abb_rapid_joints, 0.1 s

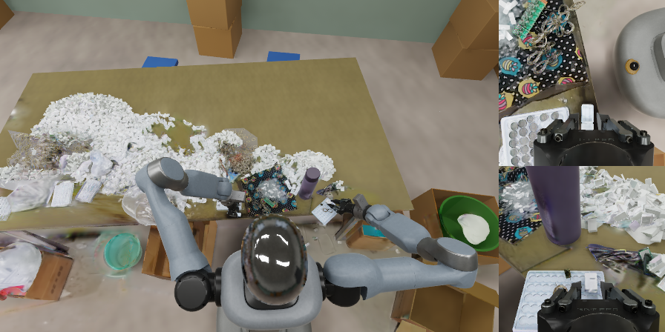R joints -12 5 -62 95 63 0 -17, 426 -378 23, 52 42 -74, 62 -78 0, 27. L joints 130 70 -56 -101 -63 14 22, 393 111 15, -4 -17 -98, -97 23 0, 27. Camera -86 41 1325, 50 0 -86, -4 -100 -2
T_ROB_R: MoveAbsJ [-12.0,4.9,-62.2,94.6,62.6,0.3,-17.2], vmax, fine, tool0;
T_ROB_R: g_MoveTo 27.4;
T_ROB_L: MoveAbsJ [130.0,69.7,-55.6,-100.5,-63.0,14.1,21.7], vmax, fine, tool0;
T_ROB_L: g_MoveTo 26.8;

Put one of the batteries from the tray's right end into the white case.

T_ROB_R: g_MoveTo 33.3;
T_ROB_L: MoveAbsJ [129.7,69.5,-55.7,-100.7,-63.1,14.2,21.7], vmax, fine, tool0;
T_ROB_L: g_MoveTo 32.6;
